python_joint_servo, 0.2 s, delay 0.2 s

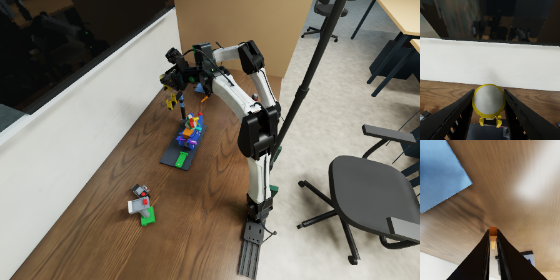R joints -22 128 103 -64 -11 91, 414 -385 50, 8 17 -98, -92 40 0, 11. L joints -44 112 113 -23 -44 -17, 476 -40 375, 97 5 -25, 6 -100 3, 45. Camera 117 508 782, 19 -59 -79, -95 -31 0
right.servo_j([-0.390, 2.236, 1.797, -1.119, -0.191, 1.595])
right.gripper.move(0.011)
left.servo_j([-0.760, 1.948, 1.975, -0.395, -0.769, -0.305])
left.gripper.move(0.045)

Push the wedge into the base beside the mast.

right.gripper.move(0.000)
left.servo_j([-0.766, 1.943, 1.894, -0.328, -0.733, -0.238])
left.gripper.move(0.034)
